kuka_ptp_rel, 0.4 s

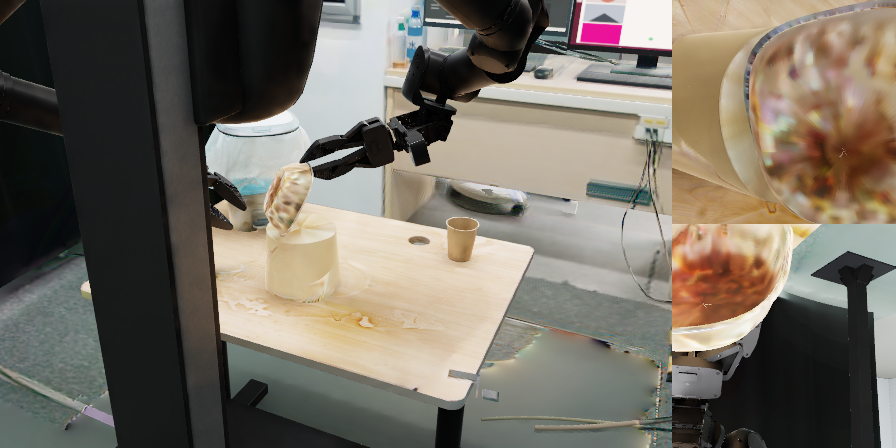R joints -55 -30 79 -71 100 -67 -54, 253 2 256, -54 79 -29, -17 24 96, 17. L joints 36 35 -8 -111 -7 3 -45, 205 127 135, 23 -73 -65, -95 -31 1, 92. Camera -789 -568 680, 82 40 -42, 44 -90 0

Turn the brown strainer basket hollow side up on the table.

R: PTP_REL {A1 0.65, A2 0.00, A3 -0.67, A4 -0.86, A5 -0.90, A6 -0.05, A7 1.72}
R: GRIP(0.0)
L: PTP_REL {A1 -7.32, A2 1.36, A3 -2.59, A4 8.19, A5 1.26, A6 -6.72, A7 -4.93}
